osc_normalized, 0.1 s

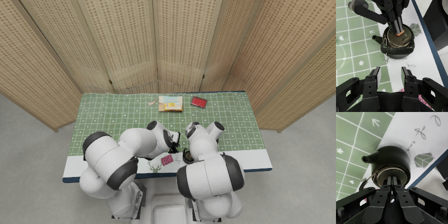R 253 -170 92, -23 36 -91, -85 -52 1, 2. L 283 -64 111, -10 -47 -87, -98 19 1, 36. Camera -87 -7 1261, 49 1 -87, 3 -100 0

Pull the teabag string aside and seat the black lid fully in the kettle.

[-0.001, -0.001, -0.009, 0.000, 0.000, 0.000, 1.00, -0.003, -0.011, -0.007, 0.000, 0.000, 0.000, 0.16]
